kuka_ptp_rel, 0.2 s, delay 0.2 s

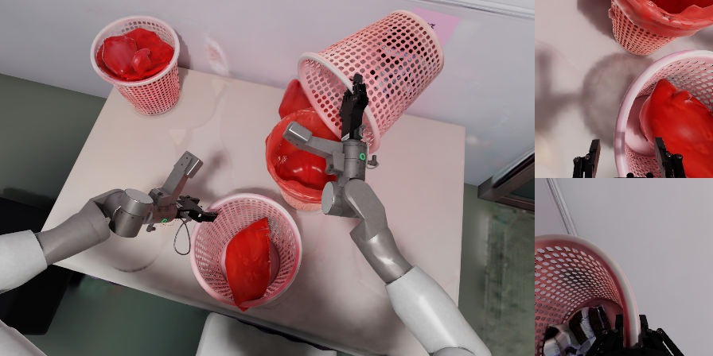R joints 49 18 -61 -75 -26 35 -18, 688 -46 596, 98 13 17, -13 -31 94, 18. L joints -62 72 95 -106 -91 29 9, 421 250 305, 41 -36 -84, -40 -89 19, 64. Camera 153 9 1256, 38 10 -92, 25 -97 0

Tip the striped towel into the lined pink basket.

R: PTP_REL {A1 -0.53, A2 0.04, A3 -0.82, A4 0.02, A5 -1.07, A6 -0.06, A7 -1.15}
R: GRIP(0.0)
L: GRIP(64.9)
